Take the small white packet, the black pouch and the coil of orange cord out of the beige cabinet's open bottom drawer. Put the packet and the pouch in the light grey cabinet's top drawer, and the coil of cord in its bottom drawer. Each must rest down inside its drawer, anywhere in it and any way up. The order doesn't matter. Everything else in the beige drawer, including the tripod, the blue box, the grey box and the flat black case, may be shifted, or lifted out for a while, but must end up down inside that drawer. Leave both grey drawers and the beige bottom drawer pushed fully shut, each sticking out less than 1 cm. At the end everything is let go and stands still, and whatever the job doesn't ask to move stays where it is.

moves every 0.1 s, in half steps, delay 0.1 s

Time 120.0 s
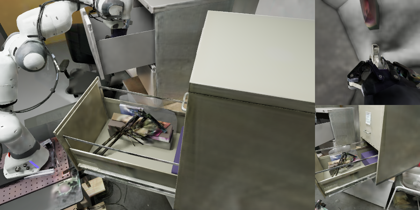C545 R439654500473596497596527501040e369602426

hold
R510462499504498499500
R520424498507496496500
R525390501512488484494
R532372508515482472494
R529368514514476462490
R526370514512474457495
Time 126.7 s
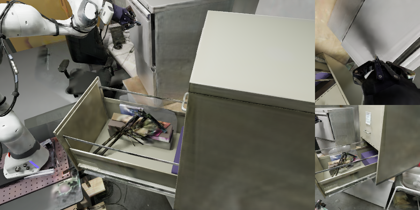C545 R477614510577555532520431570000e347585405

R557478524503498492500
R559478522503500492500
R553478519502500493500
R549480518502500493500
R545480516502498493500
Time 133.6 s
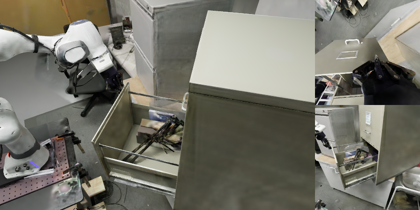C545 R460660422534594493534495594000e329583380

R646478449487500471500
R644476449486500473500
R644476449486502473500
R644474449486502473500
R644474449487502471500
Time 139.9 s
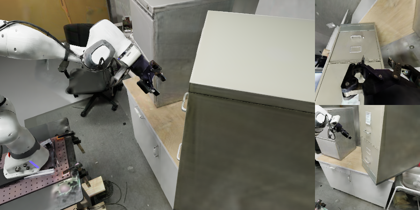C545 R505640409567572482532495595087e348584392

R506500500
R506500500
R506500500
R506500500
R506500500
R506500500
R506500500
R506500500
R506500500
R506500500
R506498500
R506498500
R504498499
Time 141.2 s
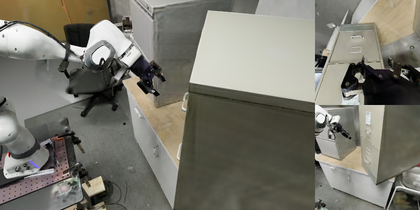C545 R506640409567572482532495595087e349584392

hold
hold
hold
hold
hold
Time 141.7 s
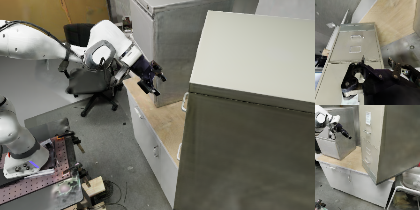C545 R506640409567572481532495595087e349584392

hold
hold
hold
hold
hold
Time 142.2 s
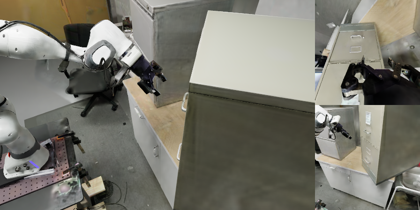C545 R506640409567572481532495595087e349584392

hold
hold
hold
hold
hold
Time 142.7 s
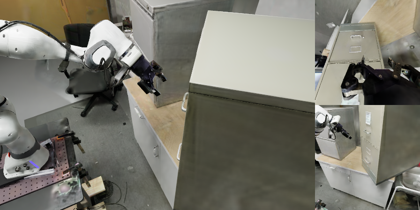C545 R506640409567572481532495595087e349585392

done
